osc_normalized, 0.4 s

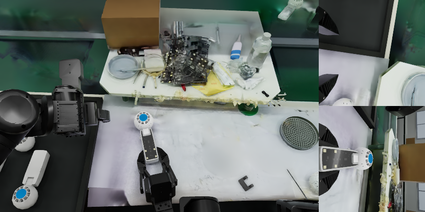R 432 -29 29, 95 -13 -27, -14 -99 0, 40. L 563 106 110, 41 -11 -91, -26 -97 0, 69. Camera 153 51 743, 51 -20 -84, -36 -93 0

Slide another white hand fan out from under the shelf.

[0.000, 0.000, 0.000, 0.000, 0.000, 0.000, 1.00, -0.139, -0.248, -0.017, 0.003, 0.004, 0.033, -0.47]
